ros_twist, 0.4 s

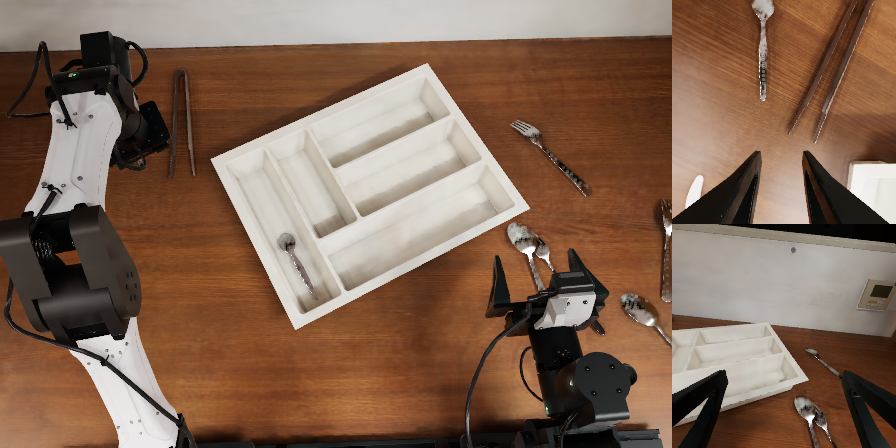R 243 -238 196, 100 4 -8, 4 -99 10, 94. L 481 325 102, 23 8 -97, 43 -90 3, 35. Camera 27 35 894, 37 -2 -93, -3 -100 0

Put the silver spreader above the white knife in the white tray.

right_twist: {linear: {x: 0.000, y: 0.000, z: 0.000}, angular: {x: 0.00, y: 0.00, z: 0.00}}
right_gripper: {position: 0.094}
left_twist: {linear: {x: 0.057, y: 0.068, z: -0.007}, angular: {x: 0.01, y: -0.07, z: -0.01}}
left_gripper: {position: 0.036}
